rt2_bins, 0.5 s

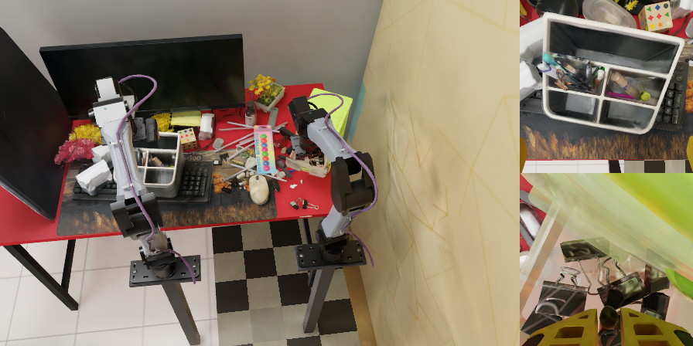R 295 -222 142, 31 -16 -94, 3 -98 18, 9. L 276 293 304, 46 -1 -89, 1 -100 2, 93. Camera -558 24 1265, 57 -6 -82, -10 -99 0

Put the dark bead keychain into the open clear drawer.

0 128 128 128 128 128 128 189 128 128 128 128 128 128 0
